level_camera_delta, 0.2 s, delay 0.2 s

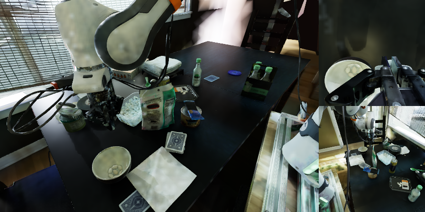R -171 347 379, 2 100 -1, 59 0 81, 11. Camera 467, -2 58 81, 100 3 0

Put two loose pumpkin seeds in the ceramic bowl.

R492492442502502502489
